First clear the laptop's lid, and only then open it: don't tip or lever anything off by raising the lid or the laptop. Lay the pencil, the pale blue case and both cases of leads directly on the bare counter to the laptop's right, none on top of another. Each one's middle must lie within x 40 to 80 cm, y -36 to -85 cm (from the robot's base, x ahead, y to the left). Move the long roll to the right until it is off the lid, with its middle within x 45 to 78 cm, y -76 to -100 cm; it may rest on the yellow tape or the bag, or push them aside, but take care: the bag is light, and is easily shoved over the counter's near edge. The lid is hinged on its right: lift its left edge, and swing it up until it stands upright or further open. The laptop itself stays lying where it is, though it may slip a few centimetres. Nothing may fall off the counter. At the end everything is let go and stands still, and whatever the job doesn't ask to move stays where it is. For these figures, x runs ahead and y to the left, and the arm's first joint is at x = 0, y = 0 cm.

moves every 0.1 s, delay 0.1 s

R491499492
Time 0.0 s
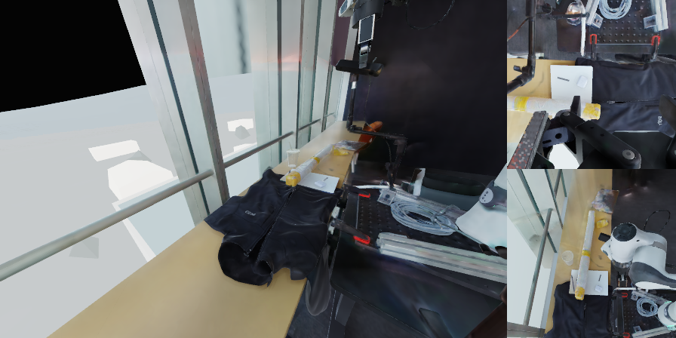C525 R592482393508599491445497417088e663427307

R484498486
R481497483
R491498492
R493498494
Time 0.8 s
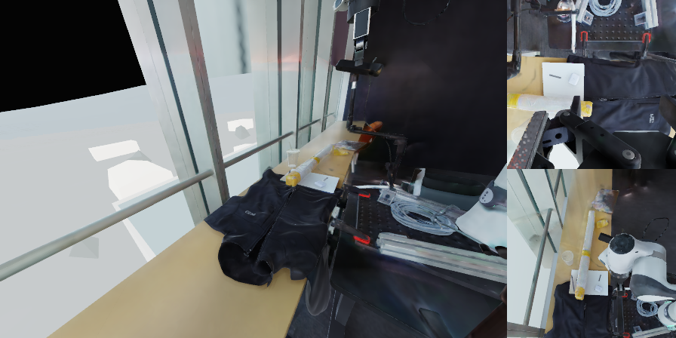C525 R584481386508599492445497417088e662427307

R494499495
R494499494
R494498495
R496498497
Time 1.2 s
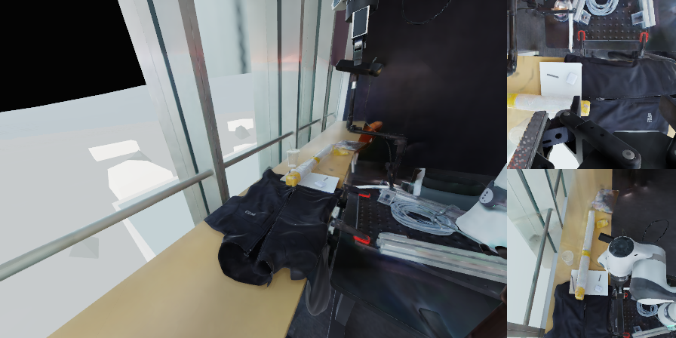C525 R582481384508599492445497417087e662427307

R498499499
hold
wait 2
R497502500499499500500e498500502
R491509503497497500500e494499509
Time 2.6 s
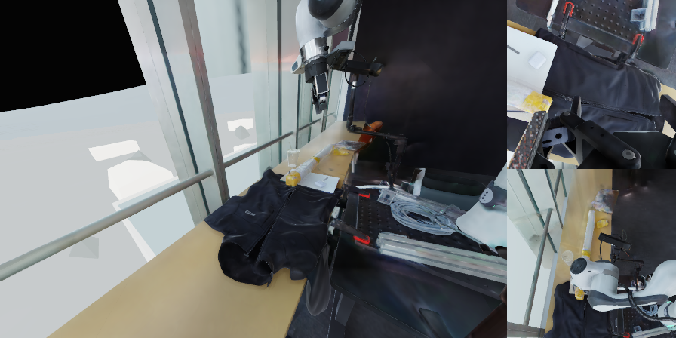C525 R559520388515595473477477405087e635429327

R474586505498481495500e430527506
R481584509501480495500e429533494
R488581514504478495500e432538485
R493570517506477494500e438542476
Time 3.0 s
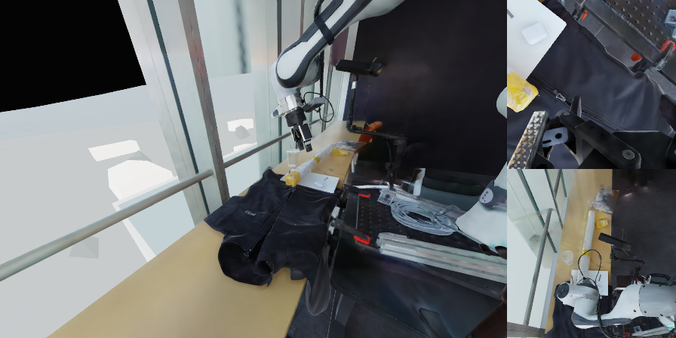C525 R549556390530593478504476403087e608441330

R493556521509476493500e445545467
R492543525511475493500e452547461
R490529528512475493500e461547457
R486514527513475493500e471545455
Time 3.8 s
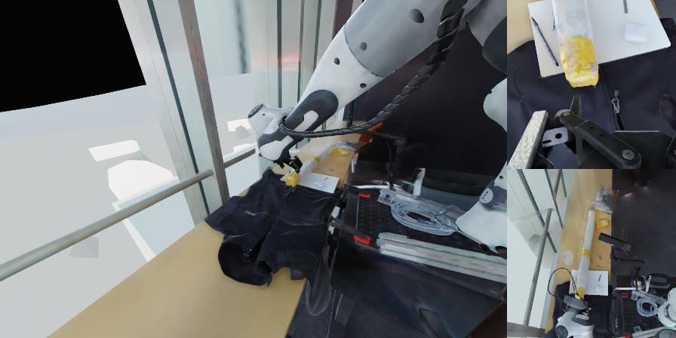C525 R538579409545582535566496425087e578475301

R483489507507488497500e498520479
R490492504504493498500e499512489
R497496503e500504496
R500499502
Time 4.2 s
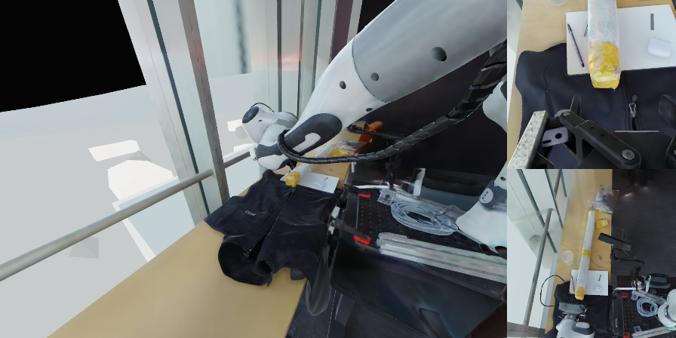C525 R532575411542576549576500435087e577483293

hold
hold
hold
R505511507500499499500
R512522515502500498500
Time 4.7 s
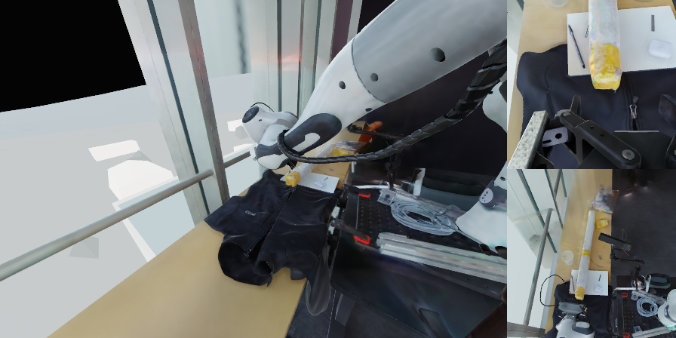C525 R532576412542576549576500435087e576484293

R516530522503500498500
R514530522503500498500
R511525517502500499500
R511524517502500499500
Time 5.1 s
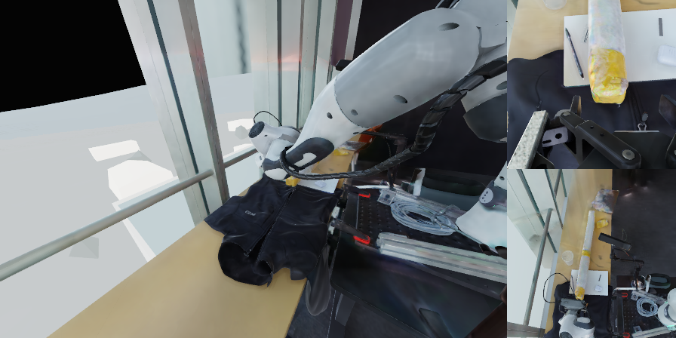C525 R539587420544573552576500435087e573491297

R513526519502500498500
R509519513
R506515510
R505513508501500500500
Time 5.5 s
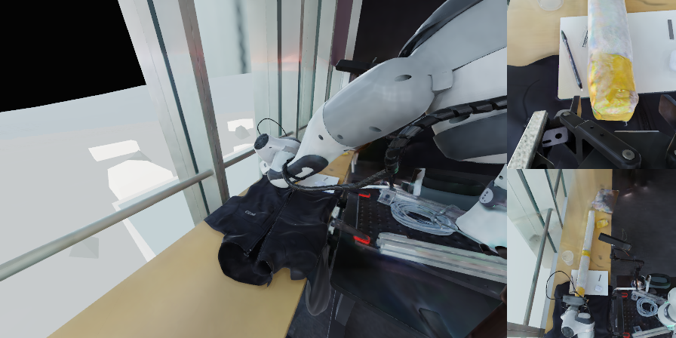C525 R544596426546571553576499435087e571498301

R509518512
R510520515
R507517512
R506512509
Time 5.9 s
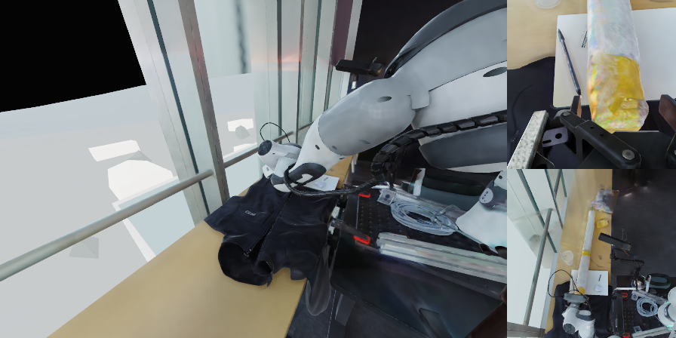C525 R547602430546570554576500435087e571502304

R503507504
R501503501
R498500499500500501460
R499499500500500500460
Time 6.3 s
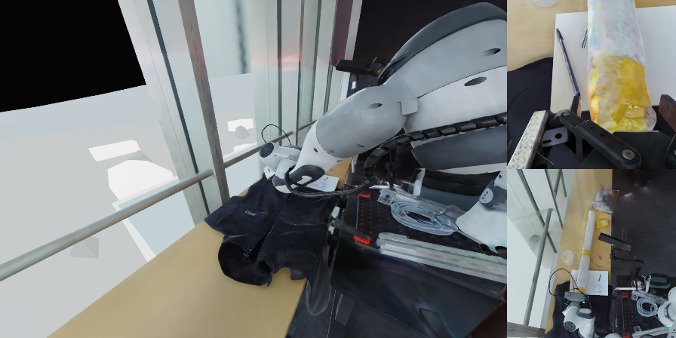C525 R549605432546570554576500435086e570503305

R500499500500500500460
R501499500500500500460
R501500500500500500460
R501500501500500500460
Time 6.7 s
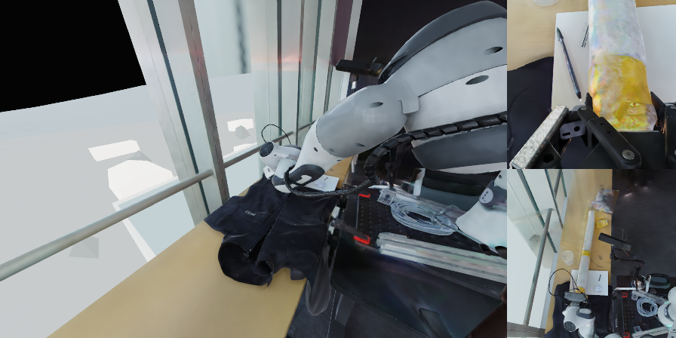C525 R548605432546571554576500435061e570503305

R501494501500500500460
R501488501500500500460
R500480500500500500460
R500474500
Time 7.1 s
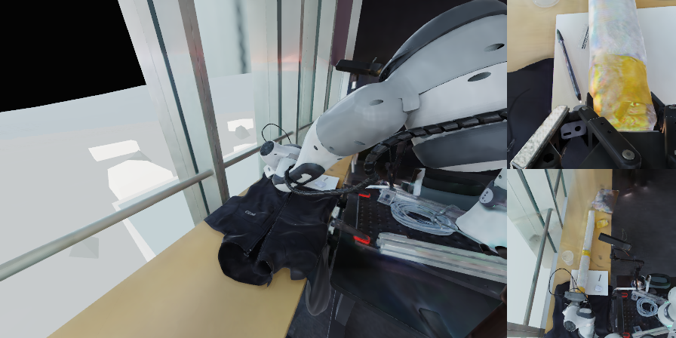C525 R549603432546571554576500435060e570502305

R500482499
R499492499
R499498499
R499497500
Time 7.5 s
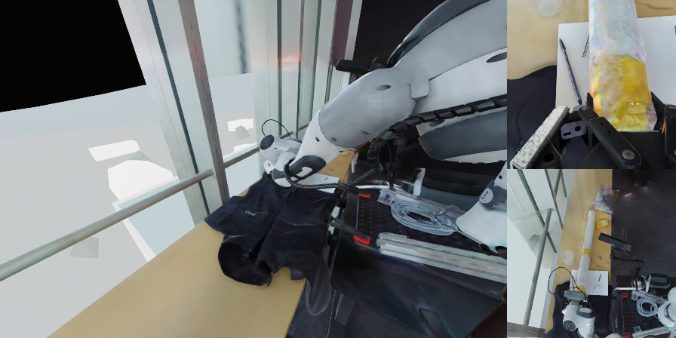C525 R549598432546571554576500435060e571499304

R499496500
R499496500
R499497500
R499498500
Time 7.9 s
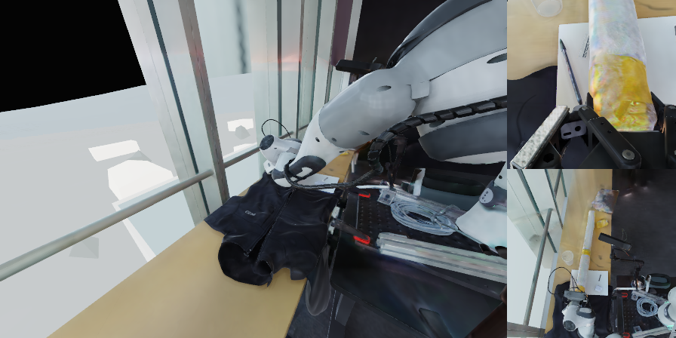C525 R549598432546571554576500435060e571499304

hold
hold
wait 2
R505500504500498500490
R511500508500497500490
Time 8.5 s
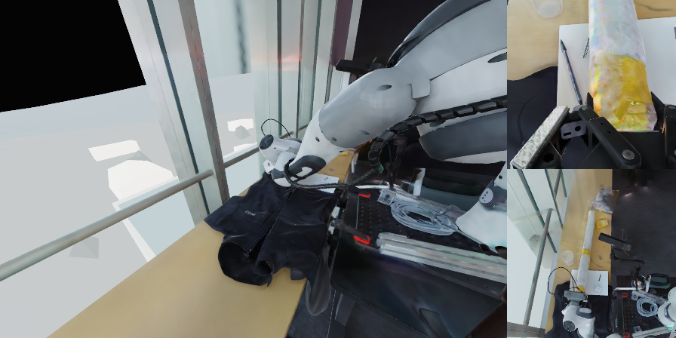C525 R549597432546571554576500435060e571499304

R515500512500495500490
R514501512500495500490
R512501511500496501490
R512501512499496501490
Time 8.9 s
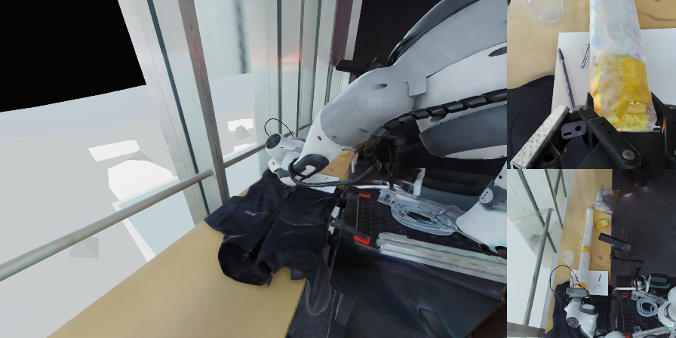C525 R554597436544570556579500439059e571497305

R515501515499496500490
R518501518500496500490
R522501523500496501490
R525501526500496501490
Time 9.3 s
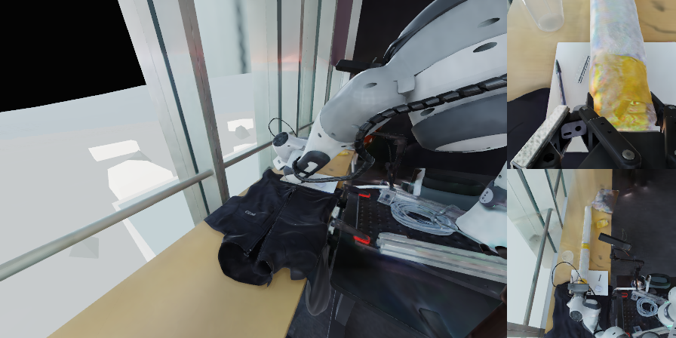C525 R561597442542570558582499442059e571496308

R519500521500497501490
R518501521500497501490
R520502520500497500490
R519501520
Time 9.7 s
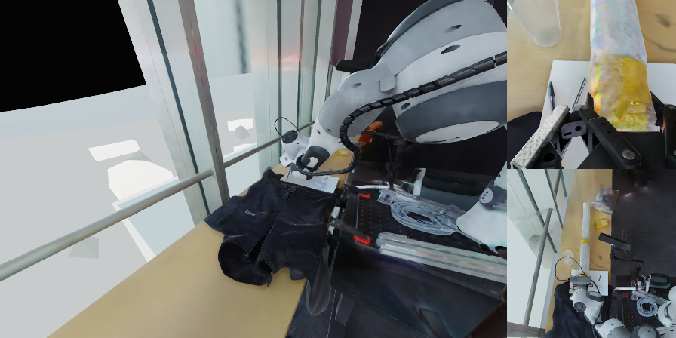C525 R569597450539571559584499445059e571495315

R520500524500498501490
R520501523500497501490
R518501519
R520502523
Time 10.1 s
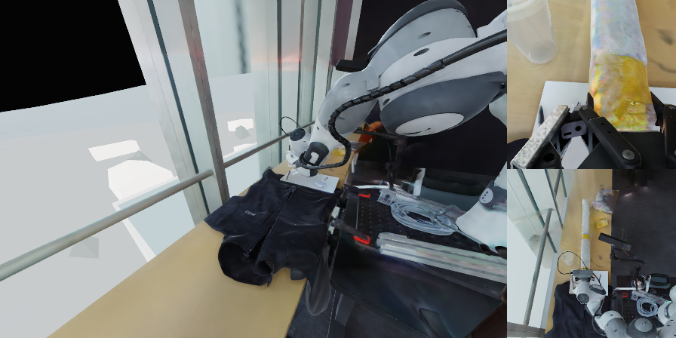C525 R578597459537571560585499448059e571494323

R518502523500498500490
R518501522
R520502526
R519503526
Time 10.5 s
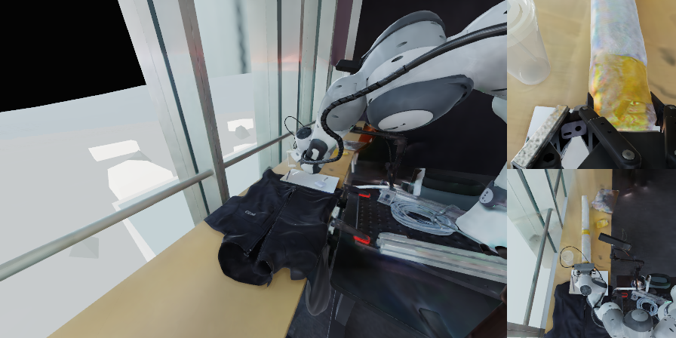C525 R586598467537570561586499449059e573494332

R518503525
R520503528
R520503528
R518503525
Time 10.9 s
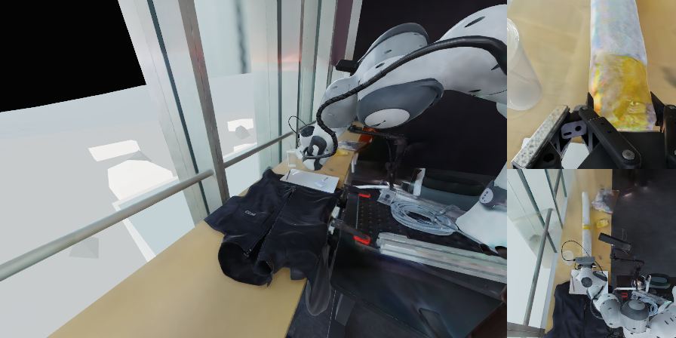C525 R593598477536571561586499449059e576494342

R519504527
R519505528
R516505525
R518505526
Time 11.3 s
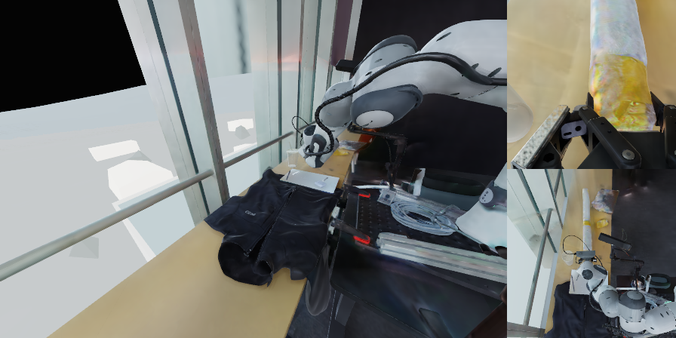C525 R601600487536571561586499449059e580496352

R518506527
R515505523
R517507526
R517507526
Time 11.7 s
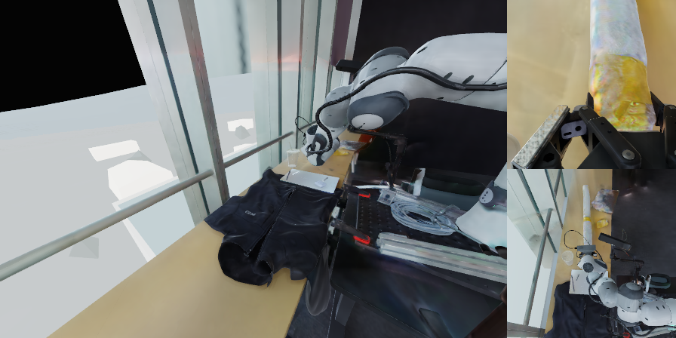C525 R608602497536571561586499449059e585499361

R514506522
R511509517
R506512510
R503516508
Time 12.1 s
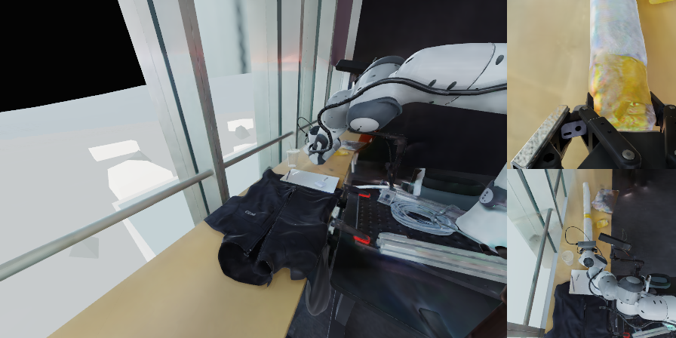C525 R614604504536571561586499449059e590503368

R505515508
R503508506
R501503502
R500500501500500501523
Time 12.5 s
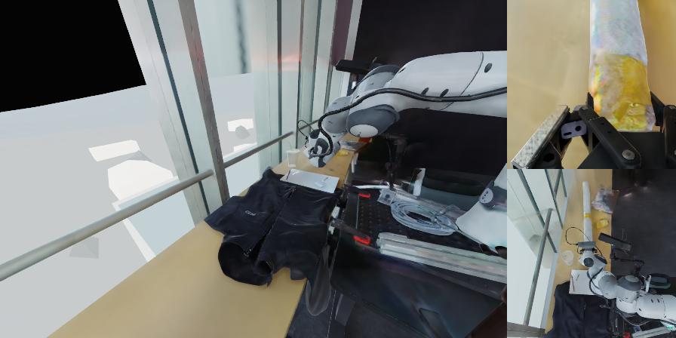C525 R615609506536571561586499450059e591507370

R500501501500500501523
R500501501500500501523
R501501500500500501516
R496494491500500501507
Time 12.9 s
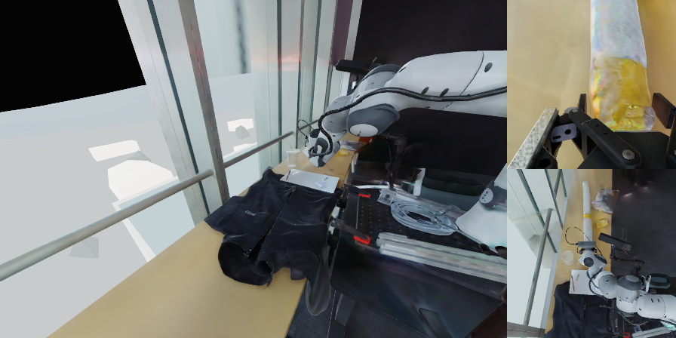C525 R615608506536571561586499450079e591506370

R491485483
R485475473
R485472469
R493483481
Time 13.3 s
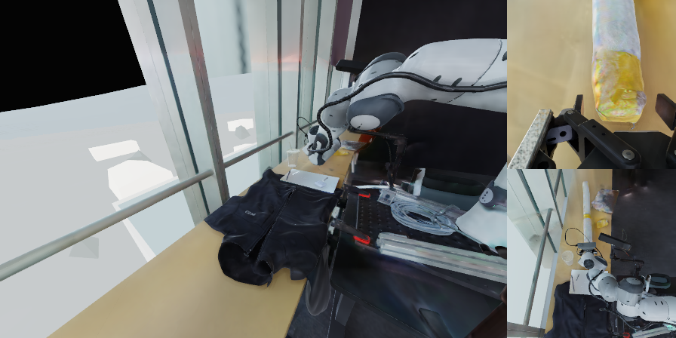C525 R610602500535571561587500450082e588500365

R500495493
R505503503
R502502502
hold
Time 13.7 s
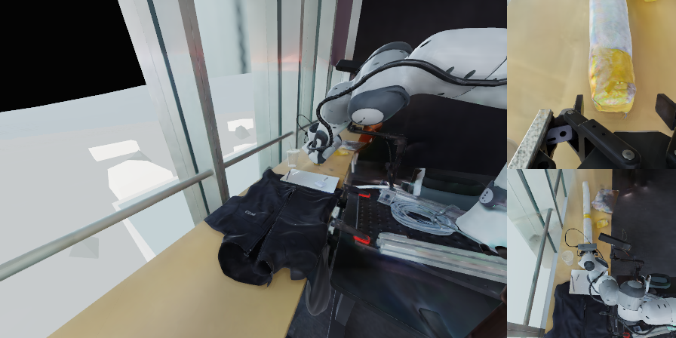C525 R609599497536571561586500450082e585496361

hold
R502500500
hold
hold
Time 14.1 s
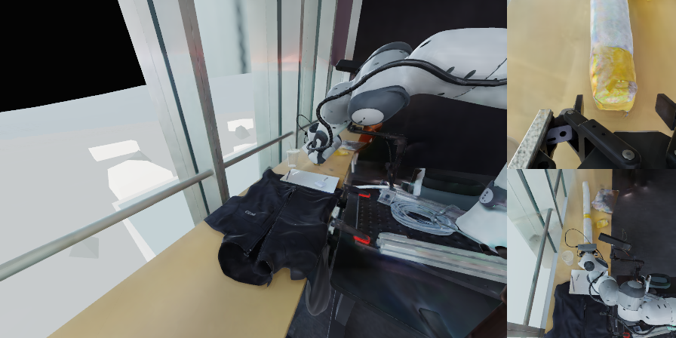C525 R609599496535571561586500450082e585496361

hold
hold
R491500488500499500460
R482499476499499500460
R480499473499499500460
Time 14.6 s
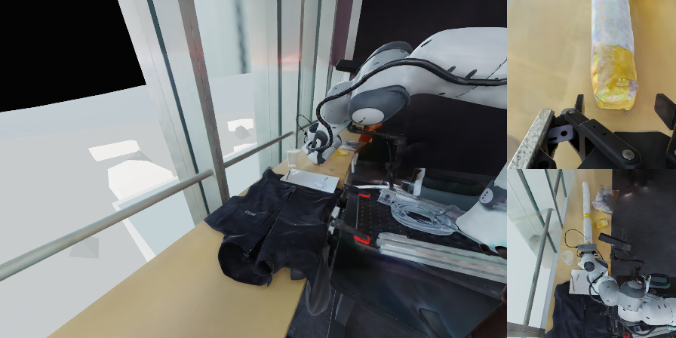C525 R607599494535571561587500450075e584496360

R482498473500500500465
R485498476500500500475
R480499471500499500485
R485497479500499500495
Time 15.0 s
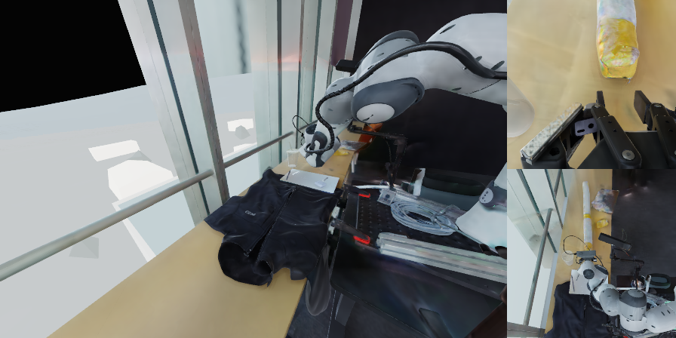C525 R598599483534572561588500452036e579493351

R487497480
R486499479499500500500
R477499471
R484498477499500501500
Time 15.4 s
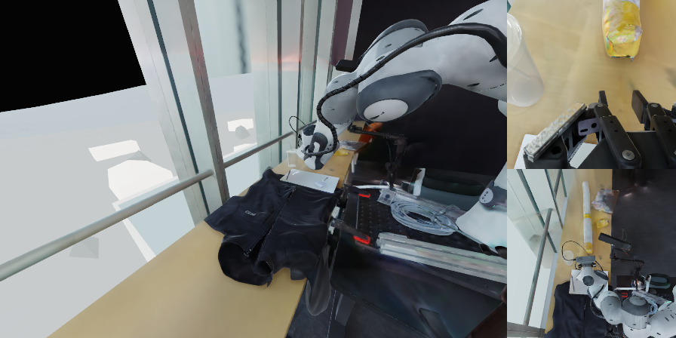C525 R591599475533572561588499453033e576491343

R486499482500499500500
R483501483
R472502476499498501500
R481501480
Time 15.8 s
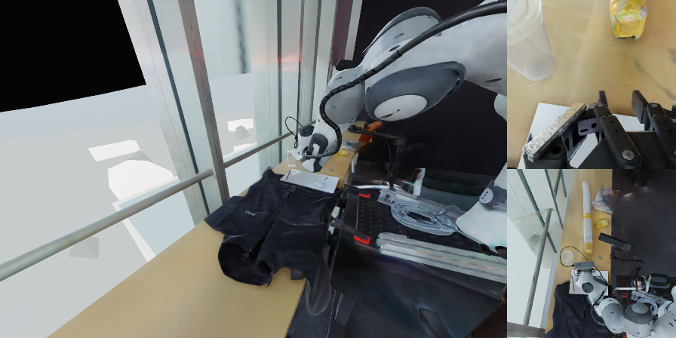C525 R582599466531573561589500455033e574490335

R484500487
R480502488500499500500
R467504480
R479503484500499500500
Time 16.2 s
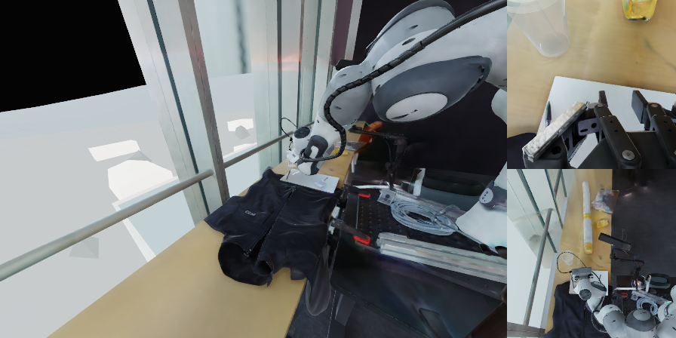C525 R573599459529574560590500457033e573490328

R482502490500499500500
R478503491499499500500
R467505484498498500500
R478503486
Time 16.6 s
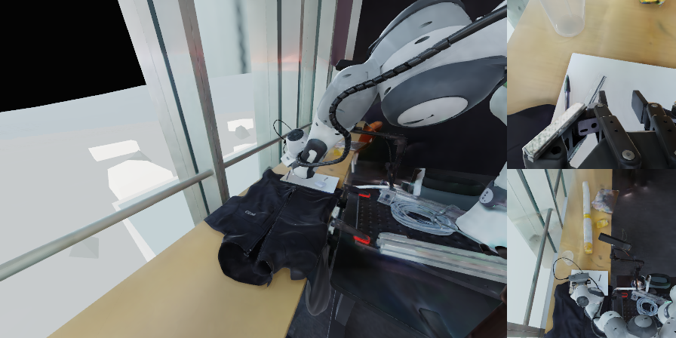C525 R562601453527575560591500459033e572491323

R482502490
R480503491500499500500
R472504486
R478503487500499500500
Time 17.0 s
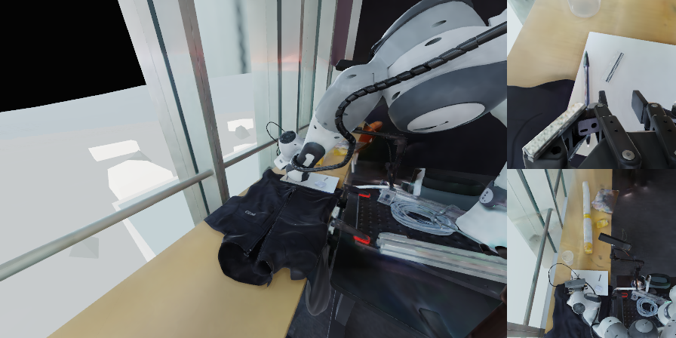C525 R552602448526576560592500460033e571492319

R491501496
R493501498
R492501496500500500500
R488501494
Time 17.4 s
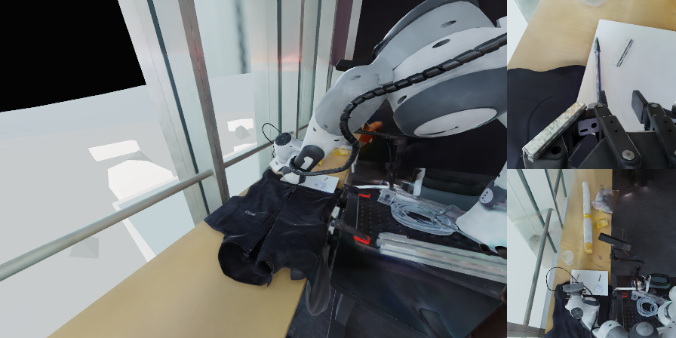C525 R547603445525576560592500461033e571493317

R491501495
R494502498500500500500
R495501498
R495501497
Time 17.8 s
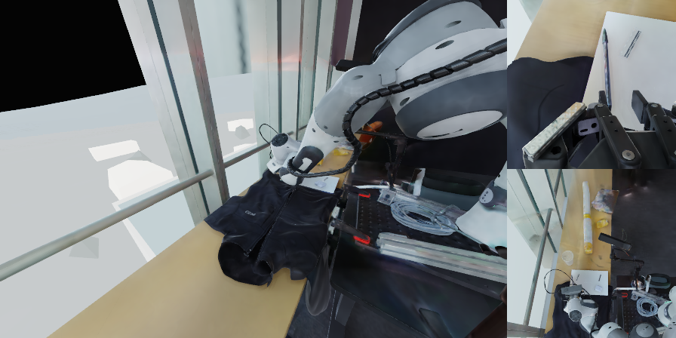C525 R543603443525577559592500462033e571494315

R494501496500499499500
R495501497
R498501500
hold
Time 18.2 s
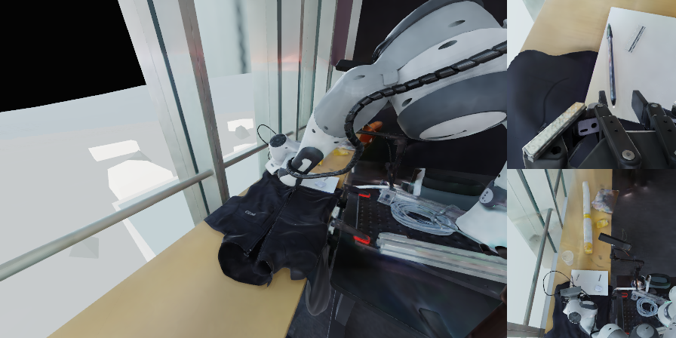C525 R541603441524577559593499463033e571494315

hold
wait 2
R501502503
R502503505
R502503506
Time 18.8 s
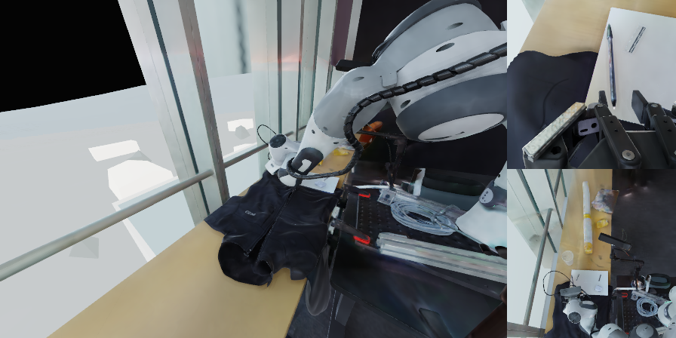C525 R541604442525576560593499463033e571495315

R501503505
R501503505
R501504505
R501504506
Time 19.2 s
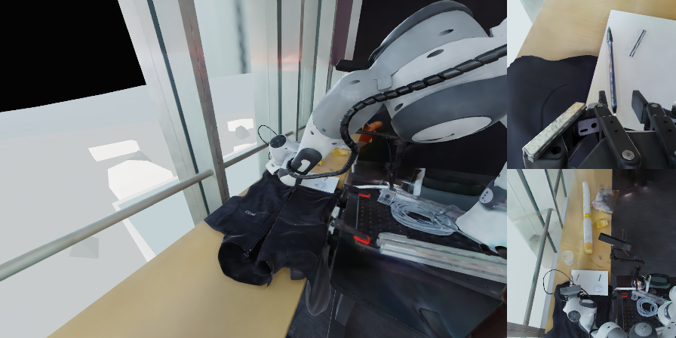C525 R542605444525576559593499462033e571496317

R501504506
R501503505
R501504505
R501504505
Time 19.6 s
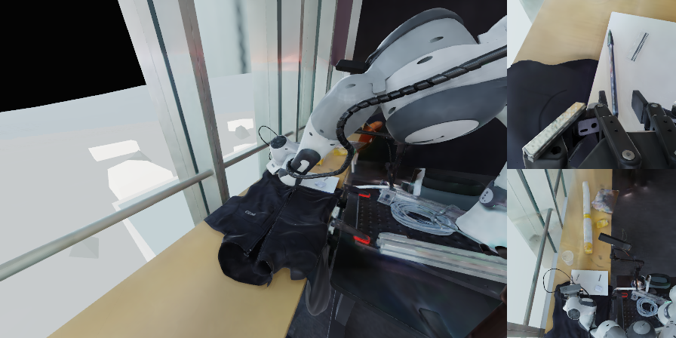C525 R543606447525576559593499462033e570497319

R501503505
R502503505
R502504505
R501504505
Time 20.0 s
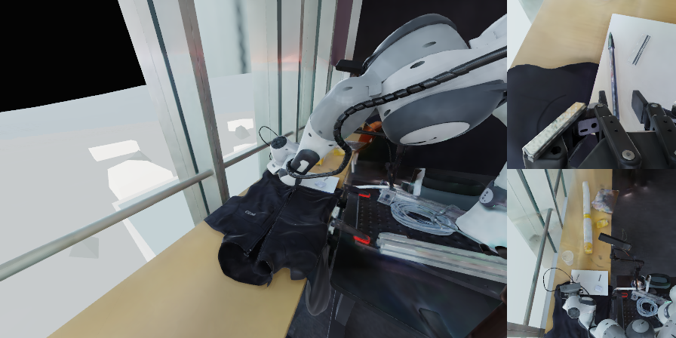C525 R544607448525576559593499462033e570498321

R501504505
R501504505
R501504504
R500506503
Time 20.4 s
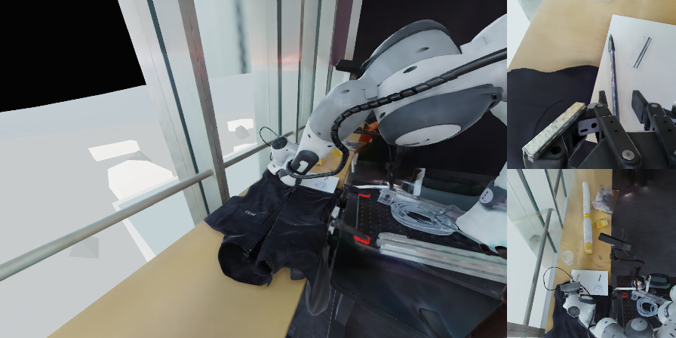C525 R545608450525576559593499462033e570499323

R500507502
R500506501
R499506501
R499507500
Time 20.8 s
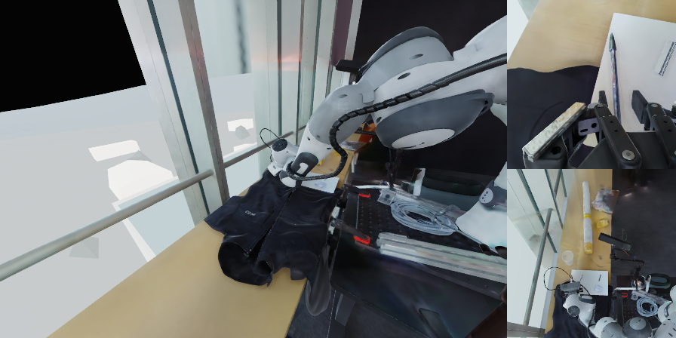C525 R545610451525576560593499463033e570501324

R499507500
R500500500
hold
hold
